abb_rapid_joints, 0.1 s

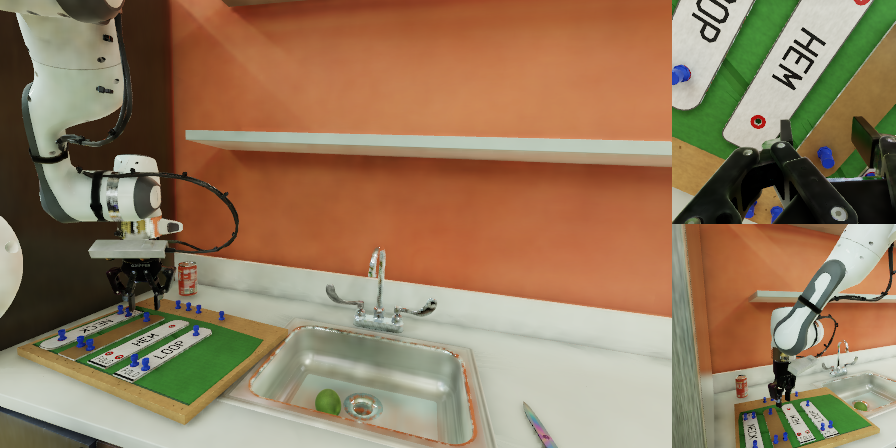R joints 17 19 10 -127 -7 148 1, 496 261 198, 3 1 -100, -50 87 -1, 46. Camera -78 -368 532, 95 28 -16, 29 -96 5
MoveAbsJ [17.3,19.1,10.2,-127.1,-6.9,147.6,0.6], vmax, fine, tool0;
g_MoveTo 45.6;

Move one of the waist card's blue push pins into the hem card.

MoveAbsJ [15.6,24.6,12.9,-119.2,-8.2,143.1,-13.1], vmax, fine, tool0;
